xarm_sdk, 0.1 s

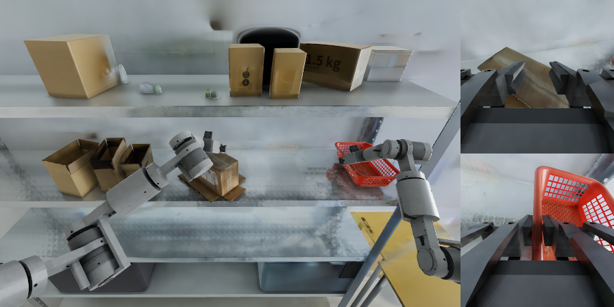R 903 -519 75, 74 -14 -66, 0 -98 21, 13. L 837 65 185, 80 -16 -57, -20 -98 0, 40. Base. Camera 100 1 652, 83 0 -55, 0 -100 0
right.set_servo_cartesian([903.0, -518.8, 74.5, 162.6, -46.5, 12.7])
right.set_gripper_position(151)
left.set_servo_cartesian([837.2, 65.1, 185.2, -179.8, -55.1, -11.5])
left.set_gripper_position(457)
base.move(0.0, 0.0, 0.0)

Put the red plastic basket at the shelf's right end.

right.set_servo_cartesian([903.2, -518.5, 74.3, 162.6, -46.5, 12.7])
right.set_gripper_position(0)
left.set_servo_cartesian([837.2, 65.0, 185.2, -179.9, -55.1, -11.4])
left.set_gripper_position(468)
